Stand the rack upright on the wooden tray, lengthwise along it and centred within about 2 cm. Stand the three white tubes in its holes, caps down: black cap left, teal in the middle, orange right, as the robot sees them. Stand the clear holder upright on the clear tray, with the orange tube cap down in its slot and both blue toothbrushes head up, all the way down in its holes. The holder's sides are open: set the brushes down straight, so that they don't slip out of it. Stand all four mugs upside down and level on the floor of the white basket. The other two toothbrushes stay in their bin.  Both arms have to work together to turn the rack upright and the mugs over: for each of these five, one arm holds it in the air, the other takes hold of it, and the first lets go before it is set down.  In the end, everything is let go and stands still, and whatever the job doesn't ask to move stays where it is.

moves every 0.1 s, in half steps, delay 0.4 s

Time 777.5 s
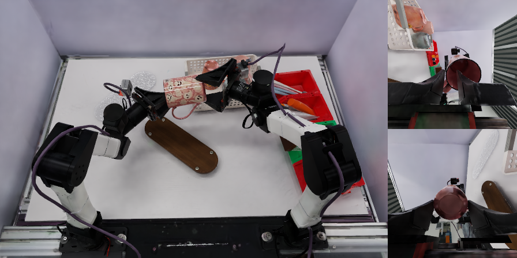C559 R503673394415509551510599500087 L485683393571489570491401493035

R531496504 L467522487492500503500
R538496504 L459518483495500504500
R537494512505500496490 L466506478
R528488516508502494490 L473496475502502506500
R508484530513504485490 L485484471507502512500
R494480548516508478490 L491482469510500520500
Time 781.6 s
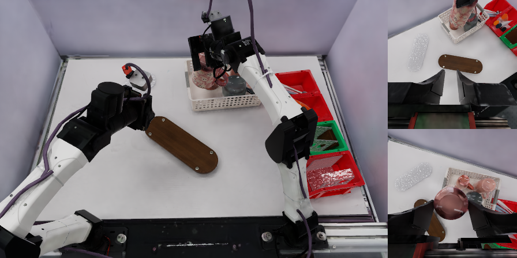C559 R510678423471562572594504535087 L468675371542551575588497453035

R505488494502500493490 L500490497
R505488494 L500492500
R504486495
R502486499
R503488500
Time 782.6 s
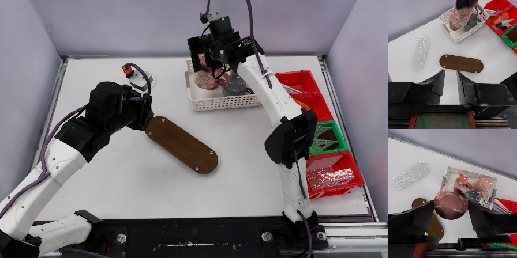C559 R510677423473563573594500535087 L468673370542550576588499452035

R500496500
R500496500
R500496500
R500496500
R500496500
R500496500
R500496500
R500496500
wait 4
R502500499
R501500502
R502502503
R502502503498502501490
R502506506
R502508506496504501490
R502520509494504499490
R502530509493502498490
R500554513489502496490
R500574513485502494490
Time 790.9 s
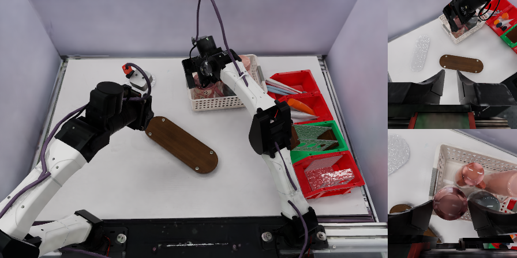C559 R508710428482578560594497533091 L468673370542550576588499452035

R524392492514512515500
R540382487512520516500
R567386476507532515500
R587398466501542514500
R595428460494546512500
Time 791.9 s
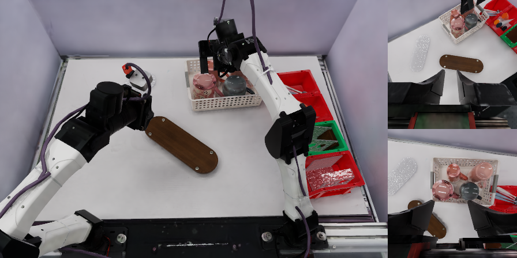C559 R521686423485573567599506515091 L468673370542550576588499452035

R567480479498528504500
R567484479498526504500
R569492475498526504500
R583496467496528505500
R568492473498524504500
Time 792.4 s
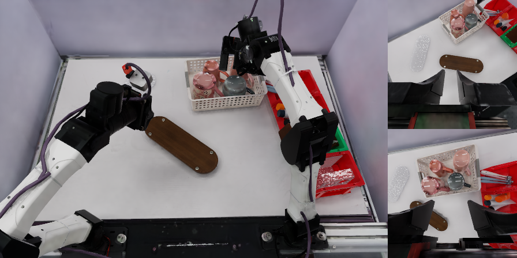C559 R539680417497575566599512491091 L468673370542550576588499452035

R572486475501526504500
R568490470502526506500
R577500459499528506500
R562498470501524504500
R565490473504526505500
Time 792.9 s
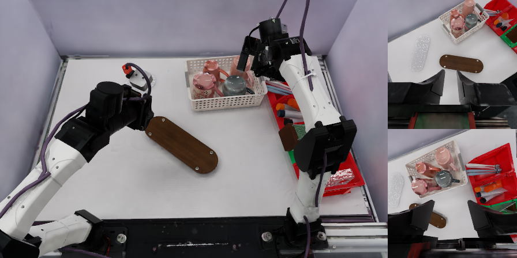C559 R552678412505576564596514476091 L468673370542550576588499452035

R562496470502526506500
R571506458500528507500
R557502469502524506500
R557502466504524505500
R553504464505526506500
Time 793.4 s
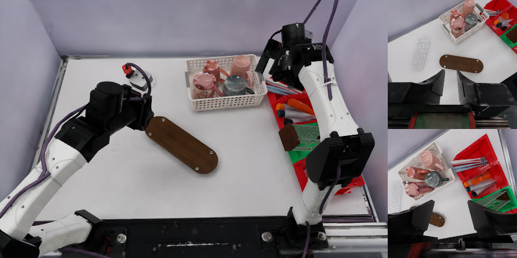C559 R565678404511578561591516462091 L468673370542550576588499452035

R559514452500528507500
R549508465503524508500
R552506465505526506500
R547514456503526508500
R550522447502528509500
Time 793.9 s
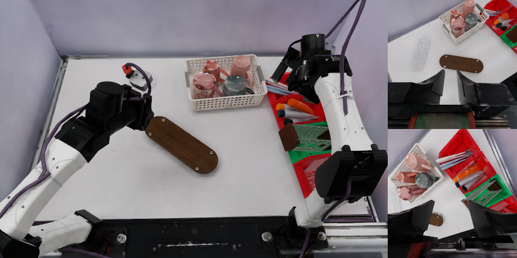C559 R575679395517580558584518449091 L468673370542550576588499452035

R541514461503524508500
R540516460505524506500
R535522458505526509500
R539534442502528509500
R533522457503524508500
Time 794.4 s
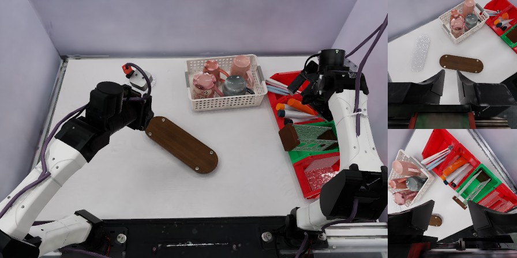C559 R588681382525581553572521434091 L468673370542550576588499452035

R531524458505526506500
R529530455505526509500
R530544441503530510500
R527532456503526508500
R522532463503524508500
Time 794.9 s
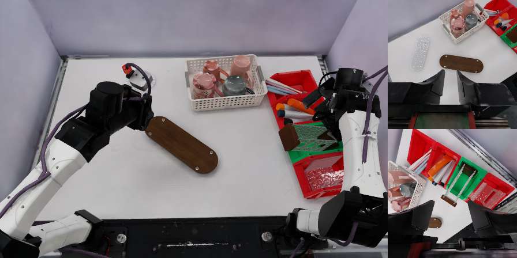C559 R594684372531581550561524424091 L468673370542550576588499452035

R520536470500522507500
R519546465497522510500
R520542470499520508500
R513534480500516507500
R509530488499512506500
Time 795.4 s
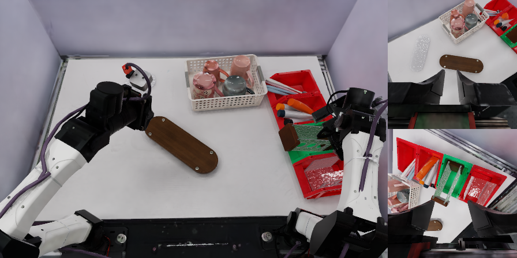C559 R599690360535582545546527415091 L468673370542550576588499452035

R508526494499510506500
R508524497498510504500
R509524498498508504500
R507520500498508504500
R508522501496506505500
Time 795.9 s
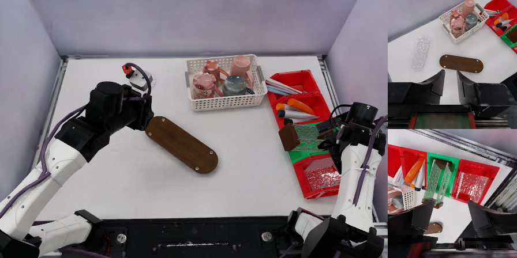C559 R602696353537584539536526410091 L468673370542550576588499452035

R508522504496506505500
R504522505495504504500
R503520508495502504500
R503518508
R506516508
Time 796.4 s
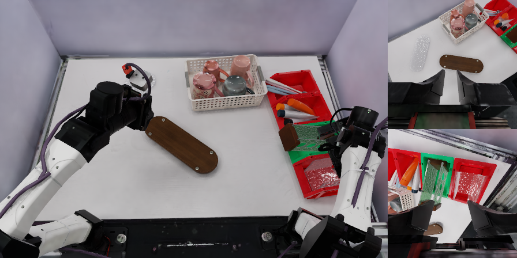C559 R603699352537586537532525409091 L468673370542550576588499452035

R503514508
R503514508
R503512508
R502508506
R501502504
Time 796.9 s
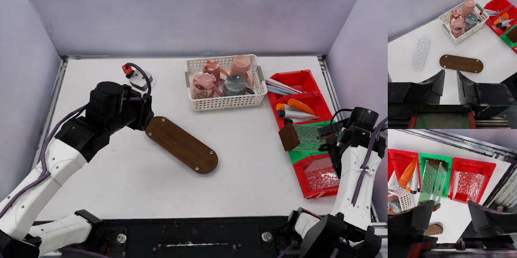C559 R603699351536586535531525408091 L468673370542550576588499452035

hold
hold
hold
hold
R499500498500500500460
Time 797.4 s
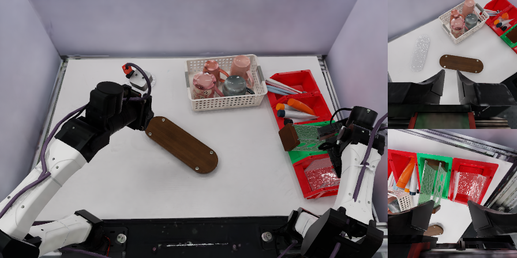C559 R603701352536587534530524408091 L468673370542550576588499452035

R499500498500500500460
R499500498500500500460
R499500498500500500467
R500500497500500500471
R500500497500500500484
hold
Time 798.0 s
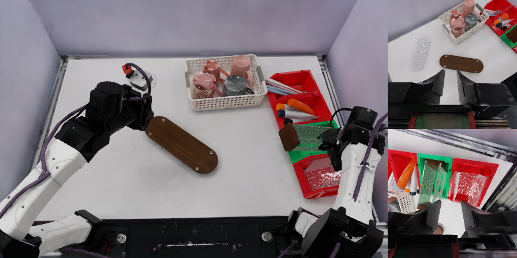C559 R603701352536587534530524408049 L468673370542550576588499452035

hold
hold
hold
hold
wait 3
R501506502497502502500
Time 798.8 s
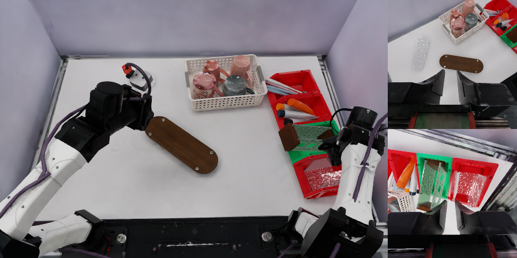C559 R603701352536587534530524408020 L468673370542550576588499452035

R504512502492502503500
R508526504488504507500
R512538503480504510500
R515546503479506511500
R515544503479506511500
R512528506485504507500
R512520506489502506500
R513514507491502505500
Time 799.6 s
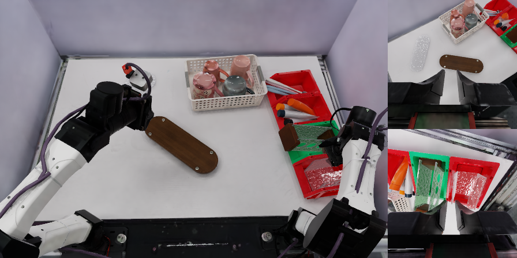C559 R604706352533590528528519406020 L468673370542550576588499452035

R513514507491504505500
R512508509494502502500
R510504510496502501500
R513502510496502501500
R515506509494504502500
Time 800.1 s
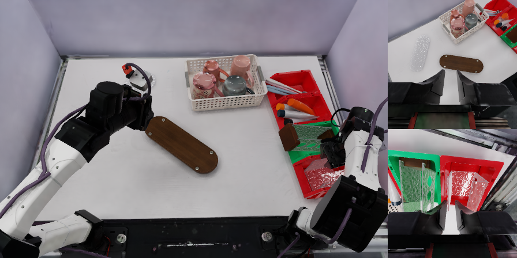C559 R605714351527595515524508403020 L468673370542550576588499452035

R515504509496504501500
R513500510496502501500
R511498511
R511496511
R510494510
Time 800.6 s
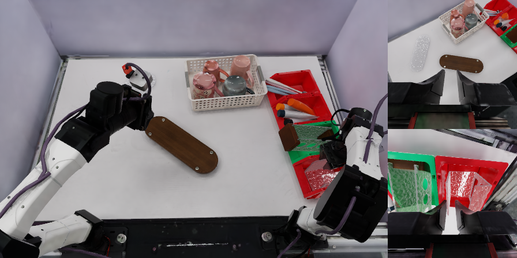C559 R606718351524596510523504403020 L468673370542550576588499452035

R510492510
R510492510
R510490510
R510492510
R508494507
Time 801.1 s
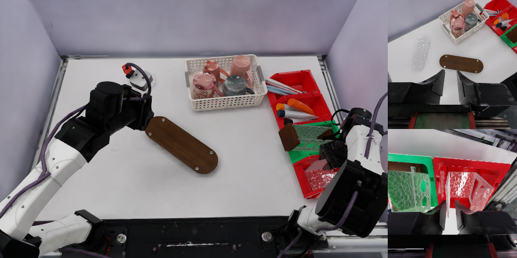C559 R606718351524597509523503403020 L468673370542550576588499452035

hold
hold
hold
hold
hold
hold
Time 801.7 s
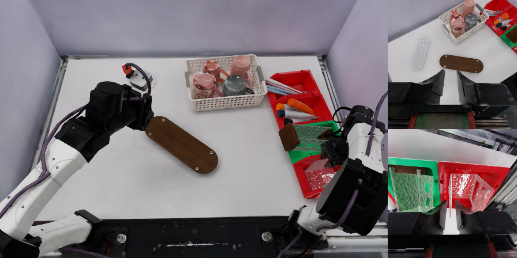C559 R607717353524596510523504403020 L468673370542550576588499452035

hold
R502500499497500500480 L499500498500500500491
R500500500497500500480 L500500500500500500491
R497500502498500501488 L500500500500500500492
R495502504
R497502502
R498502504
R497500502
R497500502
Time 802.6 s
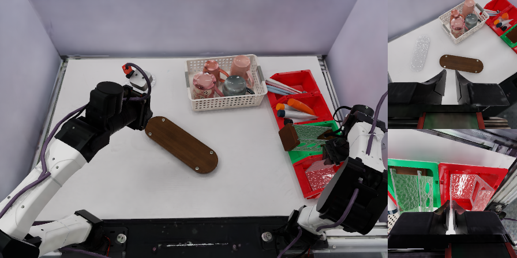C559 R608717353525596509523503403004 L468673370542550576588499452026

R495484504
R495468504
R494440502
R489418499
R487434493
R480430487
